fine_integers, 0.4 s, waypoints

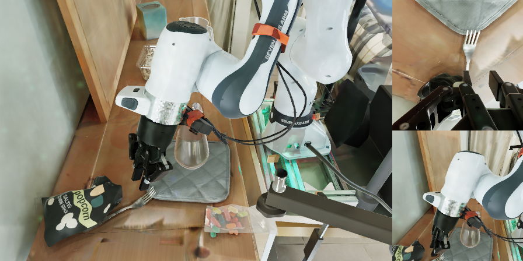R 416 320 88, 31 24 -92, -64 77 -2, 28. Camera 286 736 610, 1 -75 -67, -100 -2 0
41587,31989,8822,-9344,25882,1704,2832

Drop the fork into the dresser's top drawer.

42870,32904,6753,-9123,25935,1868,2850
